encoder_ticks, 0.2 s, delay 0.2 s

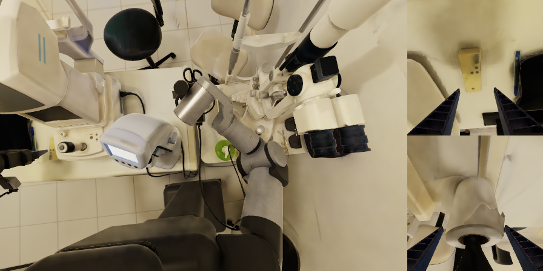R joints -50 -32 27 -100 -31 95 134, 497 -139 85, 37 2 -93, -1 100 2, 102. L joints 13 88 7 -93 89 62 -82, 320 537 76, 18 2 -98, 10 99 3, 57. Camera 237 -154 761, 10 0 -99, -11 -99 -1
1485,1689,2360,916,1692,3125,3574,102,2191,3048,2125,994,3062,2756,1111,57

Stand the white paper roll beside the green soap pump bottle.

1417,1687,2372,990,1616,3175,3568,103,2191,3048,2125,994,3062,2756,1111,58
